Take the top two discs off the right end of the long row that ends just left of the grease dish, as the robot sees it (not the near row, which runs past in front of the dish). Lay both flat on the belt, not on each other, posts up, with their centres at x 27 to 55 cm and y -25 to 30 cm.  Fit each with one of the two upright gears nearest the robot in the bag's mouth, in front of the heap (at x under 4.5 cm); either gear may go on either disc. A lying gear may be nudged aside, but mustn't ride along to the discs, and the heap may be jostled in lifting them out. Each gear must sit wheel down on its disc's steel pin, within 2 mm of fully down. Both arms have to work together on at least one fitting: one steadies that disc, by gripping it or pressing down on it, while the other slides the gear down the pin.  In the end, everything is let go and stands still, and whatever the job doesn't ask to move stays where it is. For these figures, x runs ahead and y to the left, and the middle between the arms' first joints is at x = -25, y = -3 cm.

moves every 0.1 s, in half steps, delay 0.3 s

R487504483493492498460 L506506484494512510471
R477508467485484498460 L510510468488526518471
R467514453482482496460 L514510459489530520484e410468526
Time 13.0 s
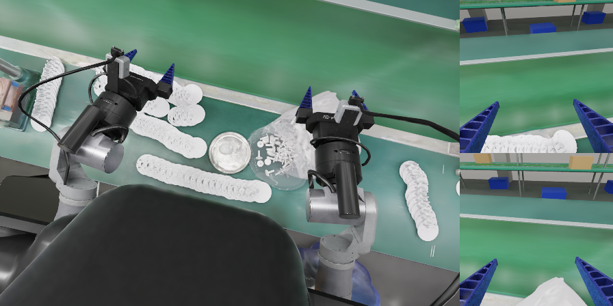C582 R562656313509526596600498491104e553649181 L453663336535530589593498463104e407651212

R463516448484482494460 L517512454489530520500
R474514464491488496469 L513512465493518512500
R474516466493490498485 L512512468495516512500
R463524454489486499500 L519520454491520513500
R460526453489486497500 L517518454491520513500
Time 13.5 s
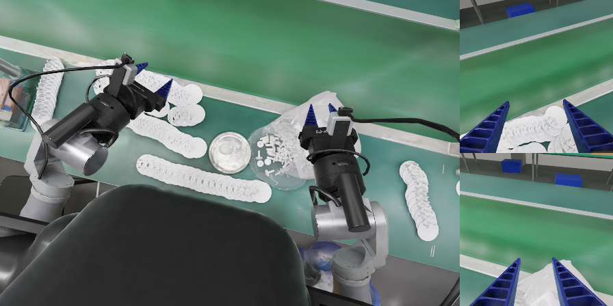C582 R555659304498537593600496504043e561644175 L456666327547543577584505445076e393646216

R463528454489488497500 L519520454492520515500
R460534451487486497500 L520522451492522515500
R463532454489486499500 L521520455491522513500
R463536456489488499500 L517522456492520515500
R461540455487486497500 L520524453492522515500
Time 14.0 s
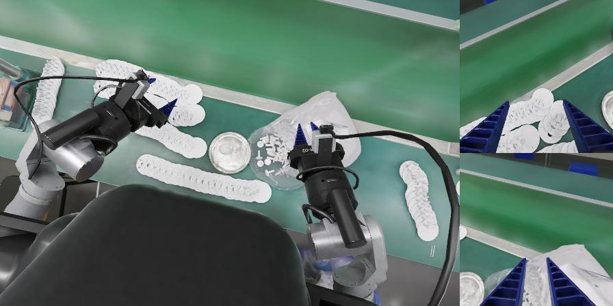C582 R546665292489546588599494516028e563638167 L460671315554555564571511431076e385641219

R462538459487486497500 L519522455491522513500
R464540460489488497500 L518524458491520513500
R464546458489486497500 L519528455492522515500
R468546459487488499500 L520526457493522512500
R472550464487488499500 L518528460493520512500
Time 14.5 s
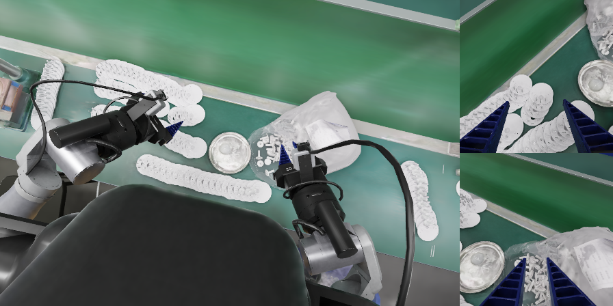C582 R537675282480556581596494528028e565633162 L464678304556567548555512418076e381638224

R470558465487486497500 L516534458490522515500
R473554468489488497500 L515532463492520515500
R480548479489486497500 L514536467492520515500
R486544485487486497500 L514542467492522515500
R493538489489488497500 L513536472491520511500
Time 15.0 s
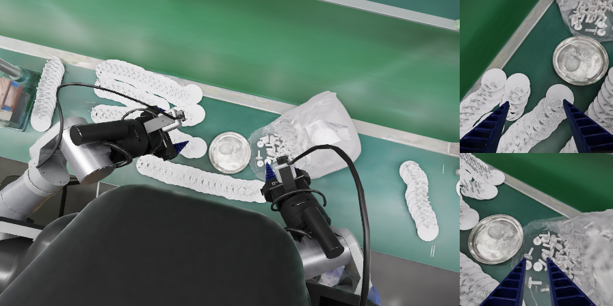C582 R529688272472564571592496539028e567631161 L468686292555578531537511408076e381638231

R494522493494492500500 L507522481493510506500
R499518496493492498500 L504518491496510507500
R499516498493492498500 L504522491494514510500
R499514498493492498500 L506522492494514510500
R499514498493492498500 L504518493496512507500
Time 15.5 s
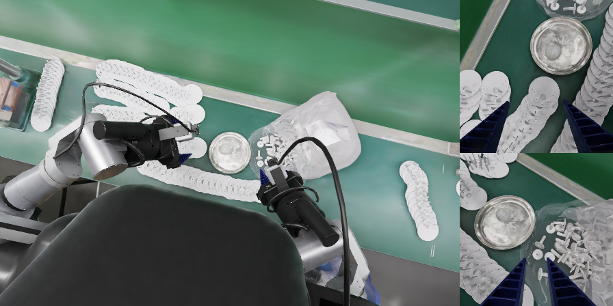C582 R526696269467571563588499548028e571632165 L471694285550585518522508403076e383639238

R500510500495492497500 L504514493495510505500
R500506500 L501514496494512508500
L501514498493516512500
L502514499493518512500
L504510499494514508500
